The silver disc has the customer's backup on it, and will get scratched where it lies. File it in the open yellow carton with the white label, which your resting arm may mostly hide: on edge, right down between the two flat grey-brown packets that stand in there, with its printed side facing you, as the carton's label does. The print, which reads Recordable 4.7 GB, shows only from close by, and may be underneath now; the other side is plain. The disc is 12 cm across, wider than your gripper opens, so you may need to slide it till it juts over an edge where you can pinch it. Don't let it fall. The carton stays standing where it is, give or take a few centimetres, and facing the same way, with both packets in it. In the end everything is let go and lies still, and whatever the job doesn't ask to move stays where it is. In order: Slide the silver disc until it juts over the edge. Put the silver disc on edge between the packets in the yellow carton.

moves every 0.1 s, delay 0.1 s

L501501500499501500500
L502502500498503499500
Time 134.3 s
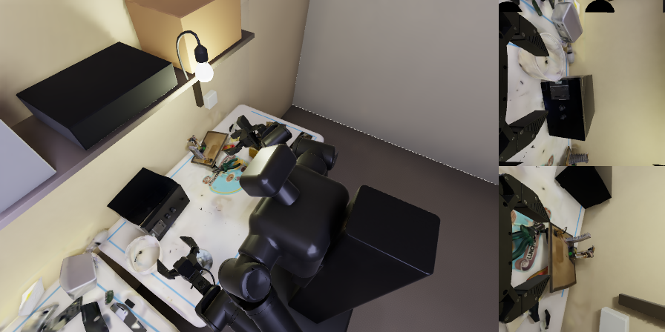C553 R462744472422559521527502596108e563735406 L410746339427529562564499577108e525718246

L506504501494507498500e479490474
L508505501492509497500e473487469
L510506501490512497500
L511507501489514496500
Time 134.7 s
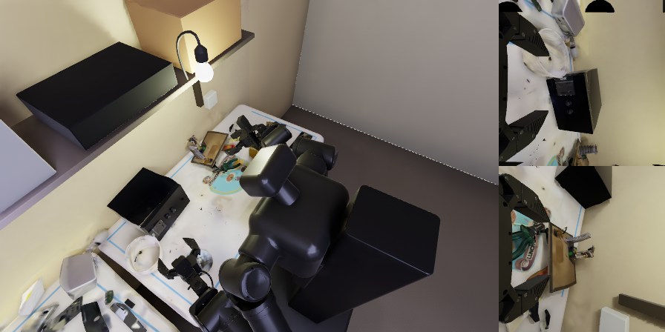C553 R462744472422559521527502596108e563735406 L413749340435537566572502570108e518715238

L511506500488514496500
L510506500488514496500
L510505501489514497500
L509505501489514497500
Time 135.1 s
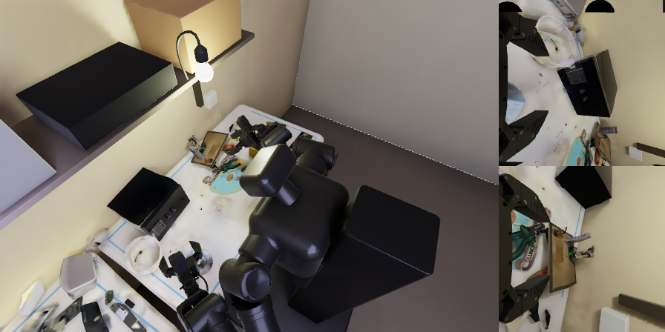C553 R462744472422559521527502596108e563735406 L419753340452553570585507553108e506712231

L511508501489514496500
L511509501489514497500
L513512500488514497493
L514513499488514496493
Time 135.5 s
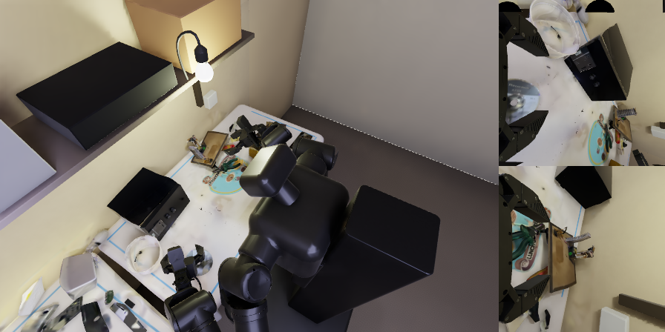C553 R462744472422559521527502596108e563735406 L424757340470567568594508533108e491708227

L516514500489515495489
L516516499489514496492
L509510499493508498495
L509509499494507497494e474489501
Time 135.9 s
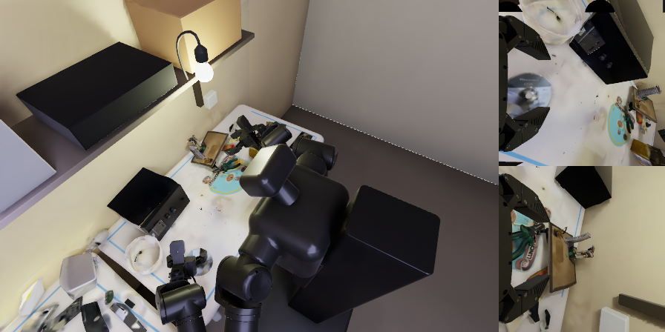C553 R462744472422559521527502596108e563735406 L430763339486578561599507514097e475704226

L510511498493509497500
L507511498493509498500
L506506499496505498500
L504505499496504499500
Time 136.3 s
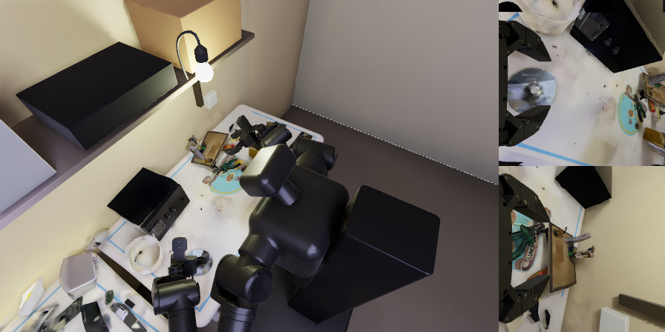C553 R462744472422559521527502596108e563735406 L434767339495583556600504503093e465700227

L506506499496504498500
L505506500496505498500
L505506499496505498500
L503504499497503499500
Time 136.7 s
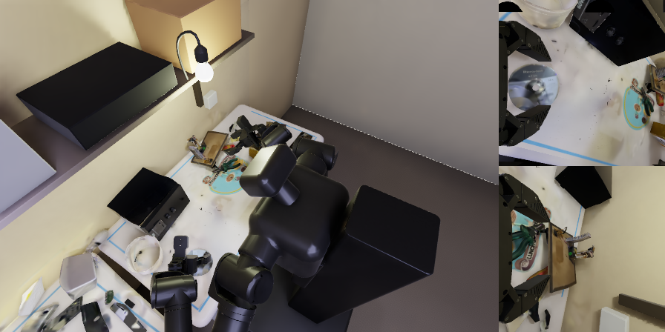C553 R462744472422559521527502596108e563735406 L436769338501586551600502496093e460698229

L503504499498503499500
L504504499497503499500
L502503500
hold
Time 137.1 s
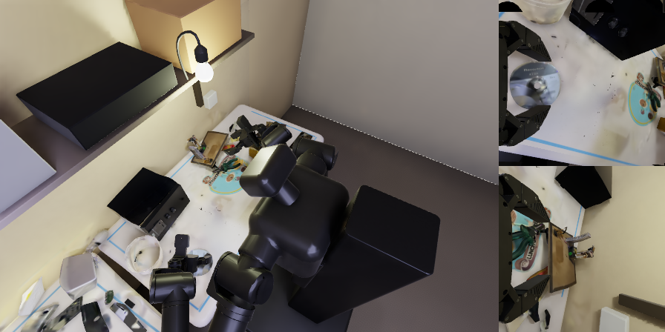C553 R462744472422559521527502596108e563735406 L437770338504588548600500492093e456697230

hold
hold
hold
L500501501
L499503503500499500500
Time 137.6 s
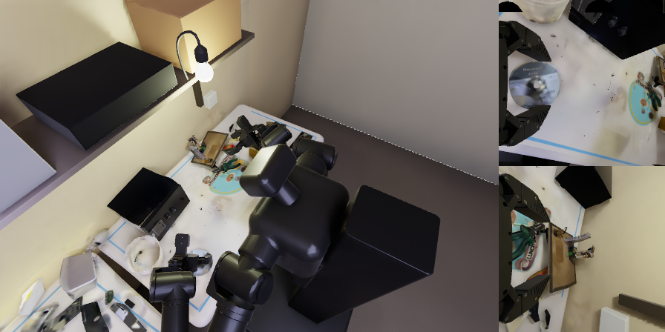C553 R462744472422559521527502596108e563735406 L437770338504588548600500492093e456698231

L499504504500497500500
L499504506500496500500
L500503506
L501503507501498499500
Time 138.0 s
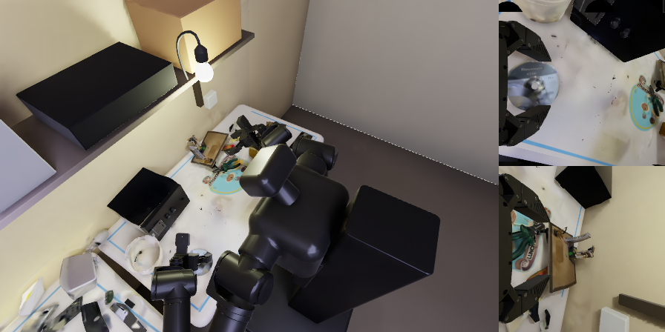C553 R462744472422559521527502596108e563735406 L437772340502588547600500496093e456701232

L499504506501497499500
L499504505
L499504505500497500500
L499505506500496500500
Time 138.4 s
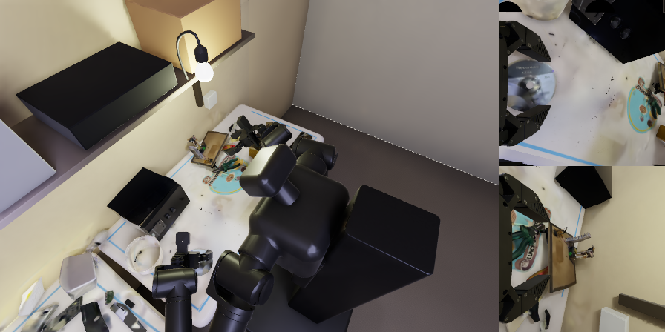C553 R462744472422559521527502596108e563735406 L437773342501588548600499499093e457704234

L501503506
L500504506500498500500
L499505506500497500500
L499504506
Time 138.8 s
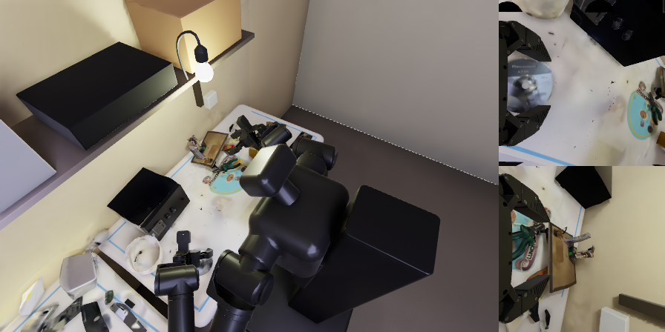C553 R462744472422559521527502596108e563735406 L437775344499588548600499503093e458708236

L499503505500497499500
L498504506500496500500
L500504506
L500504506500498500500e497503505
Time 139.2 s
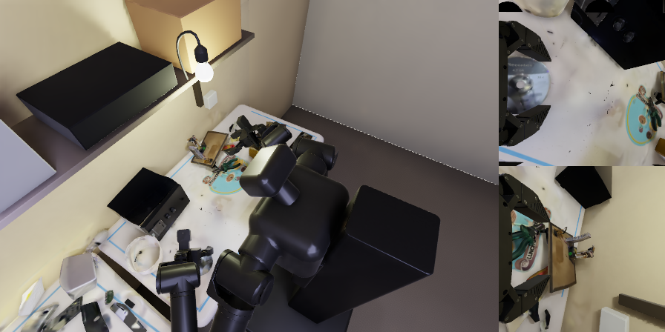C553 R462744472422559521527502596108e563735406 L436777346498588548600499507093e459712239

L499504506500497499500e497504506
L499504505
L499504505500498500500
L499504506
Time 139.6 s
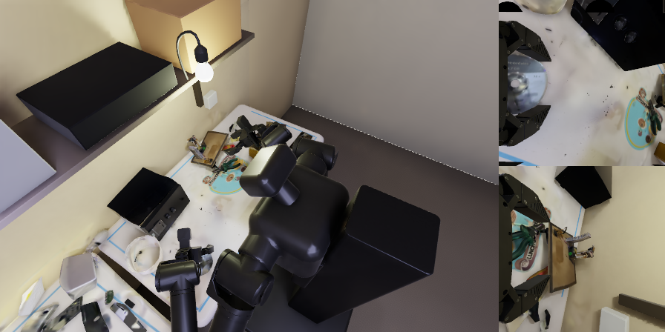C553 R462744472422559521527502596108e563735406 L436778348497588548599498510093e459714241

L500503505
L499504505
L499504505
L499504503e495496500
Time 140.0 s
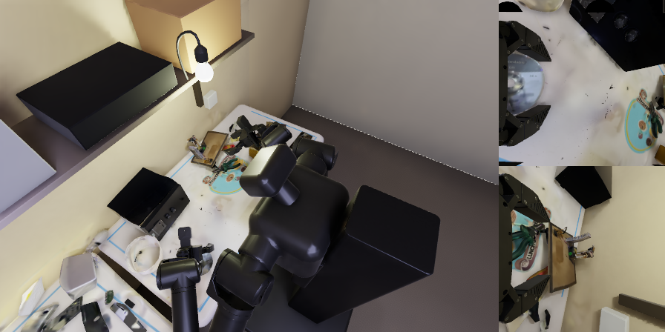C553 R462744472422559521527502596108e563735406 L436780349496588548599498511093e459715242

L499504500e495494497
L499504497
L501504498
L501504497
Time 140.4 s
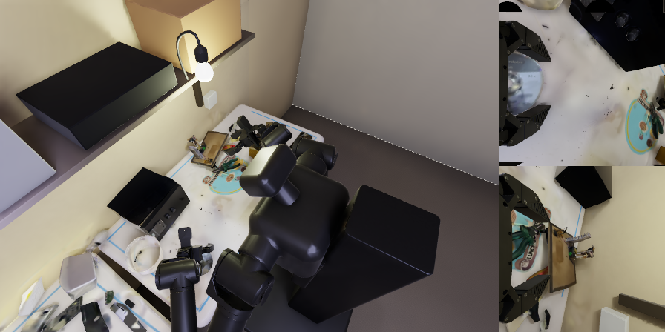C553 R462744472422559521527502596108e563735406 L436781350496588548599498511093e457714242

L500504497
L500505497
L500500500500500500495
L500500500500500500495
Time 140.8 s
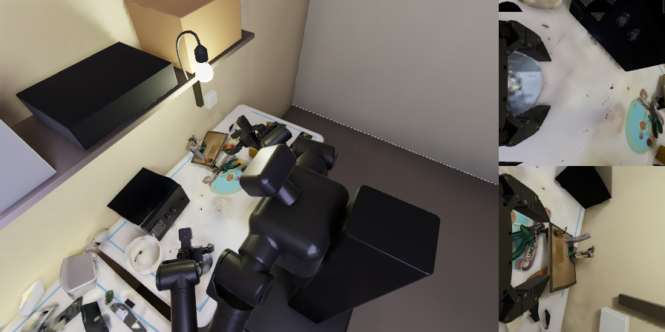C553 R462744472422559521527502596108e563735406 L436781350496587549599499511093e458714241

L500499500
hold
hold
hold
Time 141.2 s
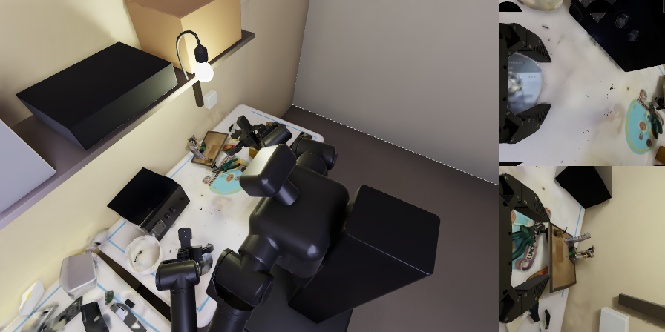C553 R462744472422559521527502596108e563735406 L436781350495587549599499511090e458714241

hold
L502501499
L502501498
L502502495
L502502493499499499500
L504502490
L505503487
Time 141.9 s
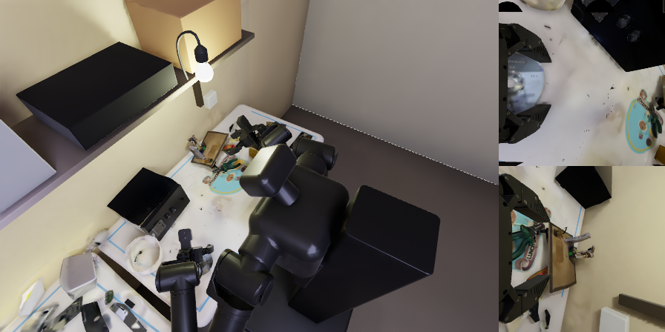C553 R462744472422559521527502596108e563735406 L436781348496587549599498512089e458713240

L508503484
L510503483
L513503482
L515503481
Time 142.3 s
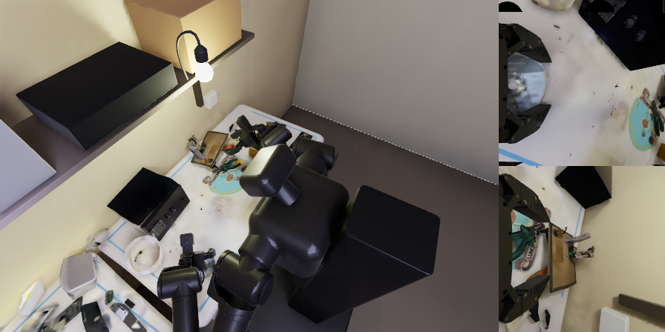C553 R462744472422559521527502596108e563735406 L439781343495587549599499512089e461709235

L516503480
L516503480
L516503481e507479485
L516503481e507479486
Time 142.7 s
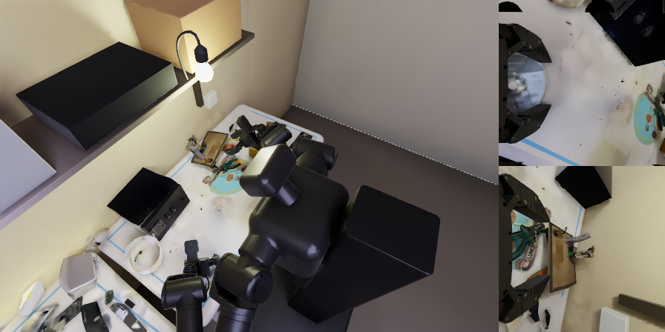C553 R462744472422559521527502596108e563735406 L444781337495587549599499512089e465702228

L516503480
L516503480
L516503480
L517503480
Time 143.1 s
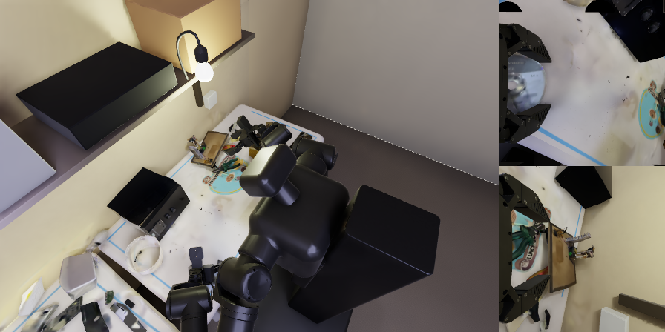C553 R462744472422559521527502596108e563735406 L449781330495587549599499512089e470695223

L517503481
L516502481
L511502487
L510503488
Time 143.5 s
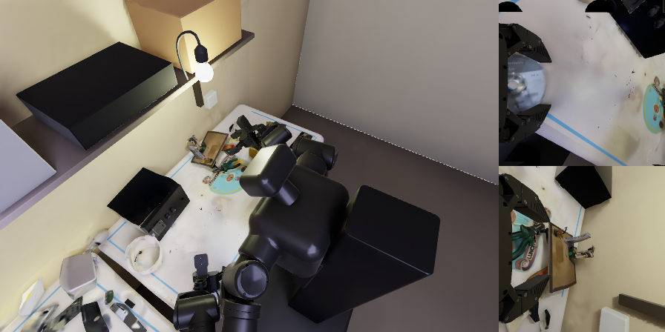C553 R462744472422559521527502596108e563735406 L454781324495587549599499512089e477689219

L510503488
L511502487
L508502491
L506503493
